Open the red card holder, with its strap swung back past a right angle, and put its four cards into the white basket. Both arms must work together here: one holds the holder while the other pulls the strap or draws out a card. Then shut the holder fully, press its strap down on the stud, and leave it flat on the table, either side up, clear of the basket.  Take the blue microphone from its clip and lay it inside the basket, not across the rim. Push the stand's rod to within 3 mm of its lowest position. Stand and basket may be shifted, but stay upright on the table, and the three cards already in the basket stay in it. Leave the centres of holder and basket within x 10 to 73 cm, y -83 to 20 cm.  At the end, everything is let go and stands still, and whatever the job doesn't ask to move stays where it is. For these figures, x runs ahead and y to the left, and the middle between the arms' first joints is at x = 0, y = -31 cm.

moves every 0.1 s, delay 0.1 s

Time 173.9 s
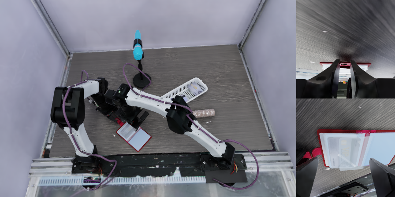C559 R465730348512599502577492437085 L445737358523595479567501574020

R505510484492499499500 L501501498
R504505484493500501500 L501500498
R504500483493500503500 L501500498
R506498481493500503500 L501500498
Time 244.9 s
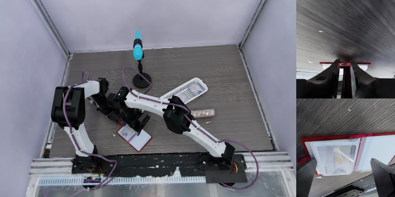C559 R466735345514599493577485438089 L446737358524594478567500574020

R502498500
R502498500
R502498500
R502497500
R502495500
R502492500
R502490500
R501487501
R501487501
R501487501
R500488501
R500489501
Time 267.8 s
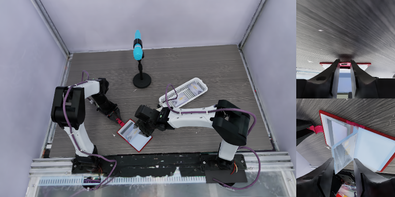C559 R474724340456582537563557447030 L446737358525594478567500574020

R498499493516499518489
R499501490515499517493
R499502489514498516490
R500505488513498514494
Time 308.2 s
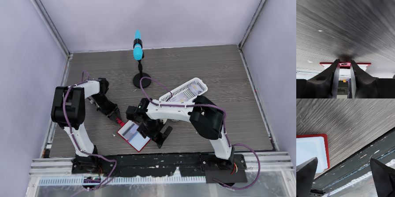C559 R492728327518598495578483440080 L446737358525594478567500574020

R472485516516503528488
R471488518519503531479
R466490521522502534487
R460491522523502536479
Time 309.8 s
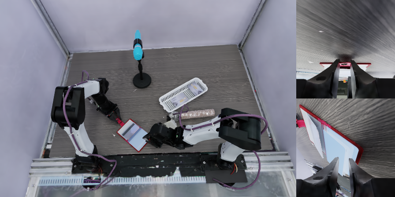C559 R482733332446570547558571460013 L445737358523595479567500574020

R465487517512502523500 L502500499
R500500500500500500500 L504500498
R500500500500500500500 L504500498
R507495497498500497500 L508501495497499497490
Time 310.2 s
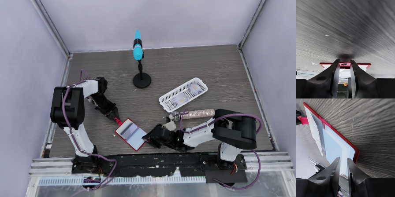C559 R482734333444567549555574463011 L443737359521596480568501574019

R510493496498500496500 L508501495497499497490
R506493496 L508501495497499497490
R499492498 L508501495497499497490
R493490501500500505500 L508501495497499497490
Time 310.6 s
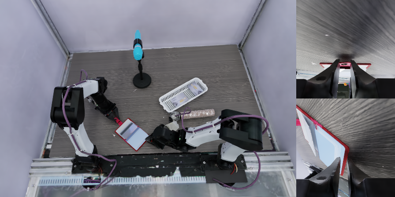C559 R487735331450572548562568461010 L443737359521596480568501574020

R490488502500500506500 L508501495497499497490
R490488502500500506500 L508501495497499497490
R491485499499501508500 L508501495497499497490
R493483497498501509500 L508501495497499497490
R494480496497502510500 L508501495497499497490
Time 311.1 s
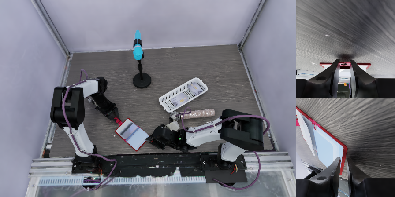C559 R486734331449571548560569461010 L443737359521596480568501574020

R496482495497502509500 L508501495497499497490
R494484496499502509500 L508501495497499497490
R491486497501501509500 L508501495497499497490
R488486498503500510500 L508501495497499497490
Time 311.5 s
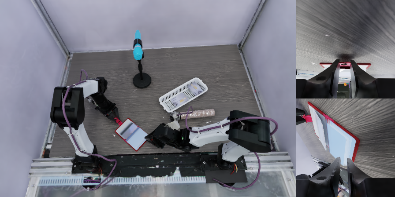C559 R485729330445568548555573459010 L443737359521596480568501574020

R484483502506501512500 L508501495497499497490
R485484504505502511500 L508501495497499497490
R488486504504502509500 L508501495497499497490
R492491505503502507500 L508501495497499497490
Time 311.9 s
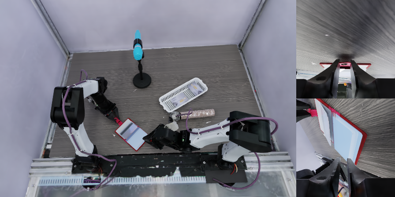C559 R483726330441564549551577462010 L443737359521596480568501574020

R494493504502502505500 L508501495497499497490
R495494504502502505500 L508501495497499497490
R495495504502502504500 L508501495497499497490
R496496503501502504500 L508501495497499497490
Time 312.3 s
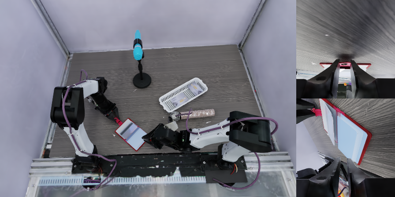C559 R482725331439562550549579463010 L443737359521596480568501574020

R497498502 L508501495497499497490
L508501495497499497490
R500502500 L508501495497499497490
R500502499 L508501495497499497490
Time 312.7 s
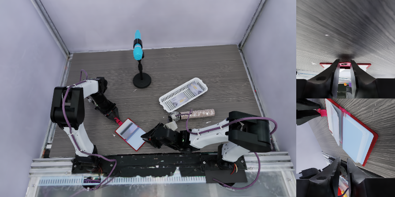C559 R481724331438559552546580463010 L443737359521596480568501574020

R501502499 L508501495497499497490
L508501495497499497490
L508501496498499497490
L507501496498499497490
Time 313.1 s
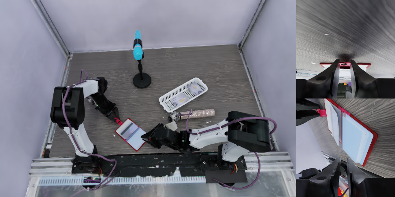C559 R481725331438560552546580462010 L444737359522595479567501574020

L504501497
L502501498
hold
hold
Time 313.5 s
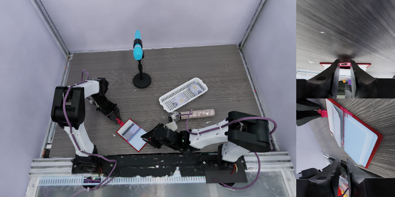C559 R481725331438560552546580462010 L446737358524594478567500575020

hold
hold
R495504504502499501500
R489507508503499502500
R485509511504499504500
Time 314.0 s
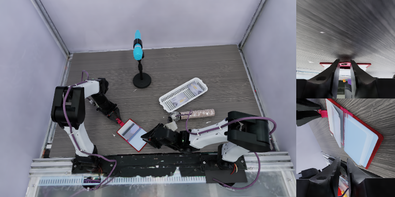C559 R481726331439560552547580463010 L446737358525594478567500575020

R483506511505499505500
R482498513506499507500
R485492511505499507500
R487492511505499506500
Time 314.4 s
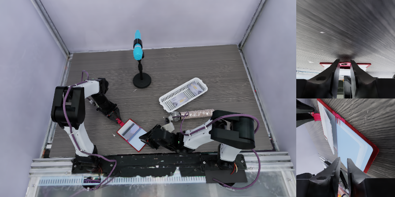C559 R478732333438558552546581465010 L446737358525594478567500575020

R488492510504499506500
R488495510504499505500
R490495509503499504500
R489495508503499504500
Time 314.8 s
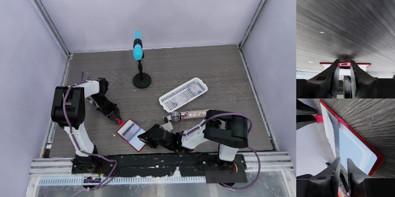C559 R476732334436555554544583466010 L446737358525594478567500575020

R490497508502499502500
R491498507
R492497506
R494497505
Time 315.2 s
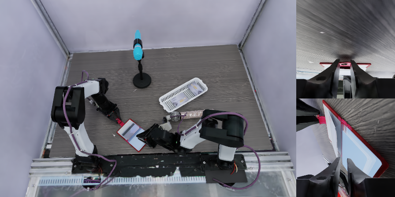C559 R475732335435553554542585467010 L446737358525594478567500575020

R495497505
R495497504
R495497504
R495498503
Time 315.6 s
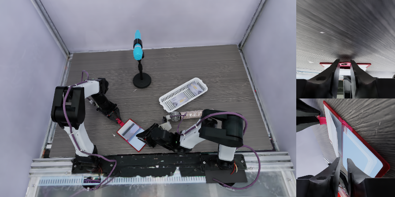C559 R474732336435553555542585467010 L446737358525594478567500575020

R496498501
R498499500
hold
hold
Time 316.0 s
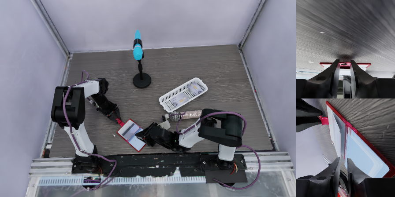C559 R473732336435553554542585468010 L446737358525594478567500575020

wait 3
R497499502
R495498504
R492499506
R492501507
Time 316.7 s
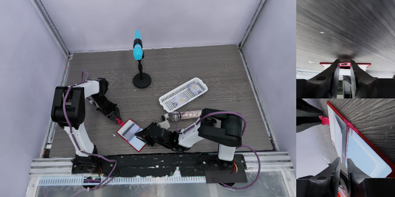C559 R472731337434552554542585468010 L446737358525594478567500575020

R495503504
R496505503
R496505503
R495506504
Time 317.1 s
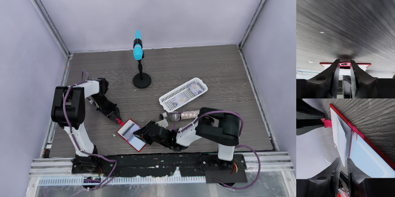C559 R470732338435553554542585468010 L446737358525594478567500575020

R495505505
R495503503
R496502502
R497501501
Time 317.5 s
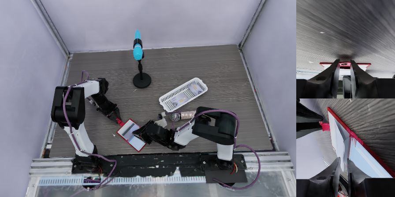C559 R469733340435554554543584468010 L446737358525594478567500575020

R498501500
hold
hold
hold
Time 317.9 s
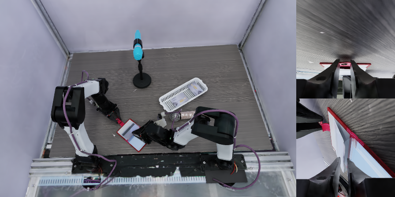C559 R469733340435554554543584468010 L446737358525594478567500575020

hold
hold
hold
hold
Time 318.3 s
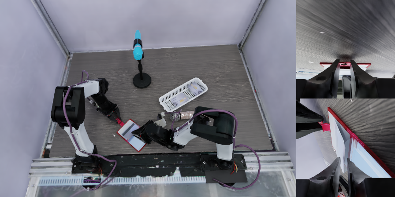C559 R468733340435553554542585468010 L446737358525594478567500575020

R501500500500500500495
R501500500500500500495
hold
hold
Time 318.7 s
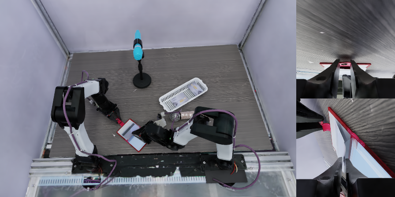C559 R468733340435553554542585468004 L446737358525594478567500575020

hold
hold
R501500500500500500496
hold
hold
R501500500500500500504
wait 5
R501501500500500500514
hold
hold
R501502499500500499491
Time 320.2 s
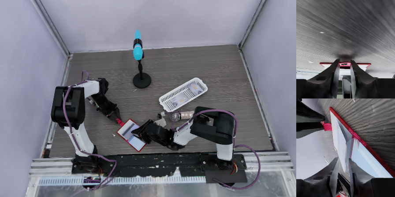C559 R468733340434552554541586468017 L446737358525594478567500575020

R501503499500500499491
R501502499500500499493
hold
hold
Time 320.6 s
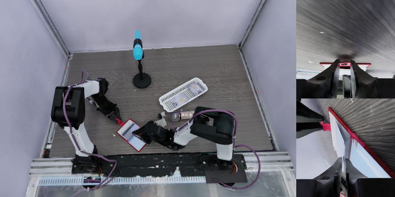C559 R469733340434552554542585468004 L446737358525594478567500575020

hold
R500501500500500499505
R500501500500500499505
hold
hold
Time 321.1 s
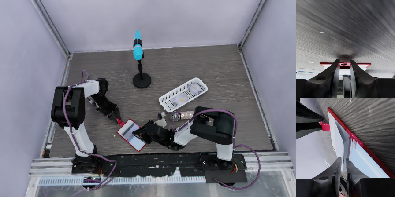C559 R469733340434553554542585468007 L446737358525594478567500575020

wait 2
R499499500
R500499499
R500498499
R501498498
R501498499
R502498499
R502498500
R502498500
R502498500
R502498500
R502498499
R502498500
R501498500
R501498501
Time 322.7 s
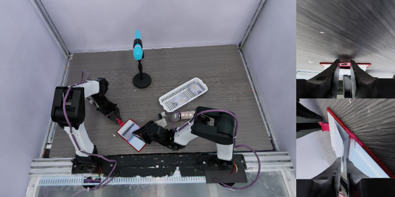C559 R469733340435554554543584468008 L446737358525594478567500575020

R501498501
hold
hold
hold
hold
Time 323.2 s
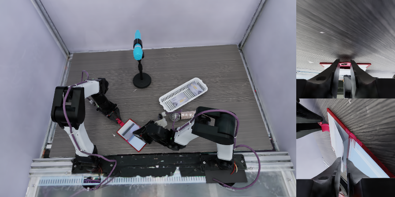C559 R470733340435553554543585468008 L446737358525594478567500575020

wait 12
R499499499
R500498499
R500498499
R501498499
R501498499
R501498500
hold
hold
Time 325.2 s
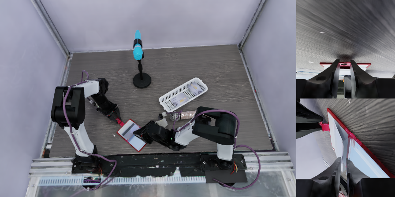C559 R470733340435553554543585468008 L446737358525594478567500575020

hold
hold
hold
hold
hold
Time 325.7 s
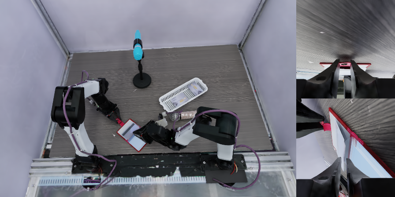C559 R470732340435553554542585468008 L446737358525594478567500575020

hold
R500501500499500500495
R500501500499500500495
hold
hold
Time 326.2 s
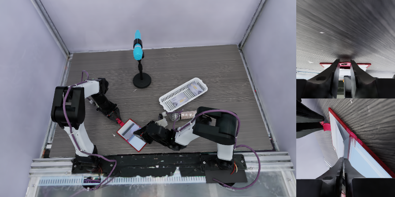C559 R470732340435553554542585468001 L446737358525594478567500575020

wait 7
R500500499500500500507
R500501499500500500507
R500501499500500500507
hold
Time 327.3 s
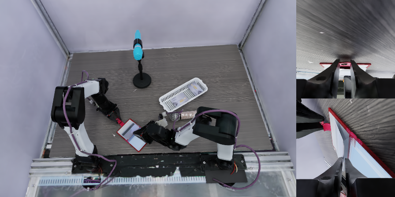C559 R470732340435553554542585468004 L446737358525594478567500575020

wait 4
R499501500
R498501501
R498501501
R498501501
R498502502
R498502502
R498501501
R498501501
R497500501
R497500502
R497499501
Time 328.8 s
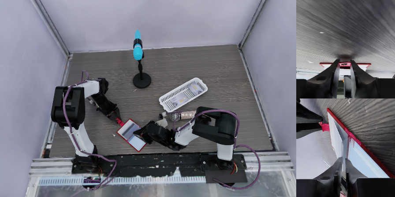C559 R470733340435553554542585468004 L446737358525594478567500575020

R498498501
R499498500
R499498500
R499498500
R499498500
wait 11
R500499501500500500496
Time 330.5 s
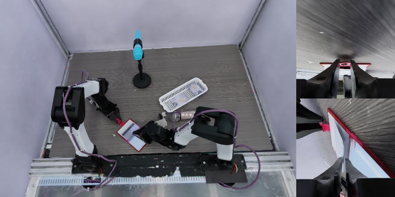C559 R469733340435553554542585468004 L446737358525594478567500575020

hold
hold
hold
hold
R500500499500499500504
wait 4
R504500496
R508499493
R513499489
R518498487
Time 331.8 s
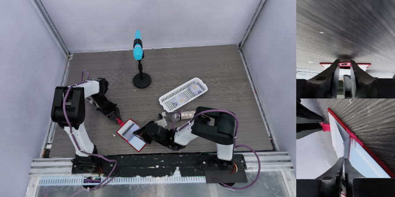C559 R470733340435553554541585467001 L446737358525594478567500575020

R524498482
R528499478
R523500484
R522500486
